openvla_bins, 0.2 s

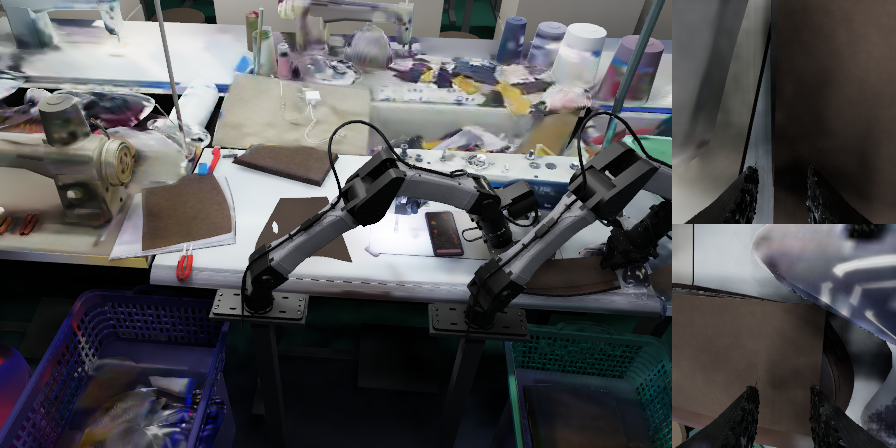R 643 96 1308, -35 64 68, 93 18 31, 29. L 410 84 1320, 44 57 69, 10 73 -67, 28. Camera 986, 0 -74 -67

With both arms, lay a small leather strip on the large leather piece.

127 132 131 128 128 128 75 128 131 130 128 128 128 77
